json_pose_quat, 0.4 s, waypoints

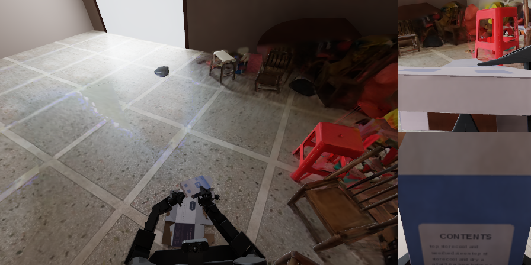R 513 -39 319, 91 42 1, -12 28 -95, 62. L 498 48 336, 48 -87 8, -87 -49 -9, 0. Camera -48 -16 1464, 70 -3 -71, -5 -100 -1
{"right": {"position": [0.513, -0.039, 0.319], "rotation": [0.650, -0.529, 0.466, -0.283], "gripper": 0.062}, "left": {"position": [0.498, 0.048, 0.336], "rotation": [0.344, 0.565, -0.371, 0.651], "gripper": 0.000}}

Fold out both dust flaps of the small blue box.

{"right": {"rotation": [0.651, -0.529, 0.466, -0.284], "gripper": 0.052}, "left": {"position": [0.509, 0.031, 0.342], "rotation": [0.345, 0.563, -0.372, 0.652]}}
